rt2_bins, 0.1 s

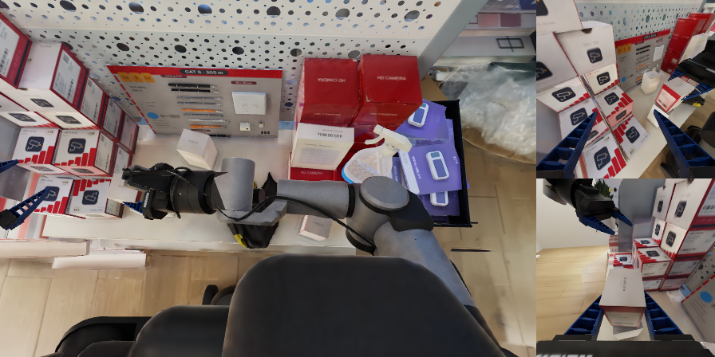R 287 341 209, 7 93 -37, 100 -8 0, 53. L 291 534 270, 75 -52 -42, -57 -82 0, 98. Camera 145 21 838, 28 1 -96, 4 -100 0

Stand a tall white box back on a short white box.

0 128 128 127 127 127 128 170 128 128 128 128 128 128 6
